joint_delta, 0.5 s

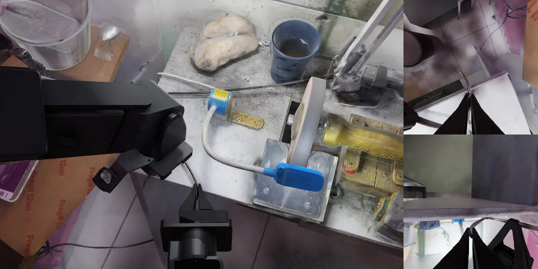R joints -66 17 111 -95 73 60 30, 515 -12 21, 90 29 -33, -32 95 -2, 3. L joints -87 -176 43 61 -47 -15 57, 531 66 20, -10 5 -99, 44 90 0, 3. Camera 275 -99 723, 43 14 -89, 31 -95 0

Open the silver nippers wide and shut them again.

R569433399529455644546497 L489490528493586365482497
